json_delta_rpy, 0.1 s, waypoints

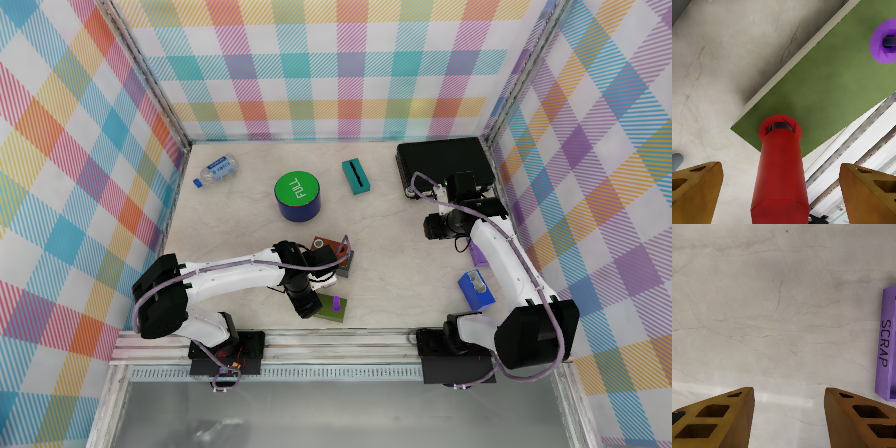R 269 -270 169, 37 5 -93, 12 -99 0, 39. L 109 101 86, 2 0 -100, -85 -52 -2, 67. Camera -172 1 967, 50 1 -87, -1 -100 -1

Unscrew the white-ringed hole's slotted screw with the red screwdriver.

{"right": {"position": {"x": -0.5, "y": 0.4, "z": -0.2}, "rotation": {"roll": -0.1, "pitch": 0.2, "yaw": -0.1}, "grip": 0.43}, "left": {"position": {"x": 0.7, "y": -1.0, "z": 3.3}, "rotation": {"roll": -0.5, "pitch": -0.6, "yaw": 0.0}, "grip": 0.73}}
